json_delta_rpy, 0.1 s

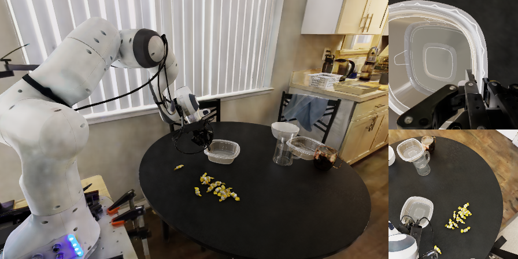R 659 242 42, 26 -36 -90, -54 71 -44, 9. Camera 51 -508 583, 52 75 -41, 82 -57 1

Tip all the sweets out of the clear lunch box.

{}
